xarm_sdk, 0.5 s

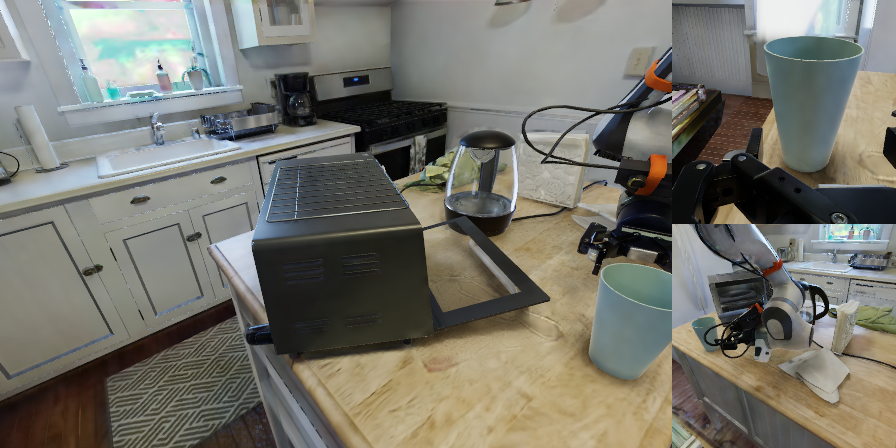R 353 -69 83, -19 96 -19, 98 19 0, 88. Camera 311 465 389, 72 -52 -45, -62 -78 -8
arm.set_servo_cartesian([353.3, -68.7, 83.0, -179.3, -79.3, 100.2])
arm.set_gripper_position(846)

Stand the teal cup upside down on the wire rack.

arm.set_servo_cartesian([337.8, 4.7, 66.8, -179.3, -79.0, 100.3])
arm.set_gripper_position(850)
